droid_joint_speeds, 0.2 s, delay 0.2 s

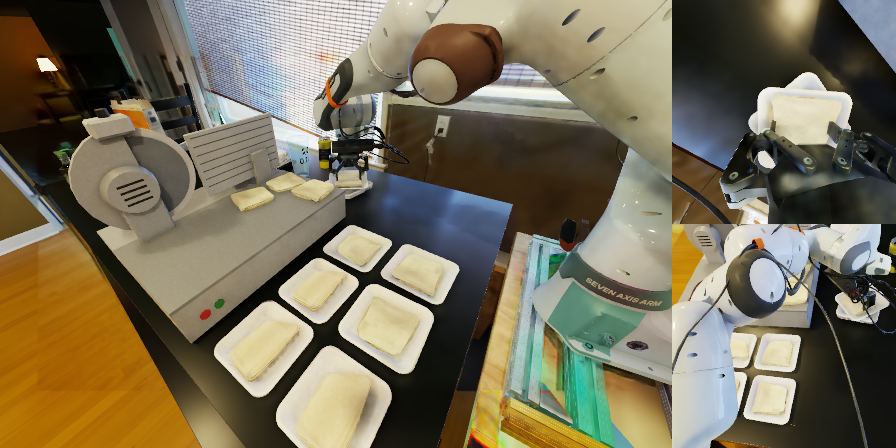R joints 13 57 -41 -82 42 122 14, 678 -208 46, -3 3 -100, 78 62 -1, 84. Camera 198 494 473, 50 -63 -59, -80 -60 -4

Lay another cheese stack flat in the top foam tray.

[0.02, 0.01, -0.02, -0.01, 0.01, 0.01, 0.00, 0.06]
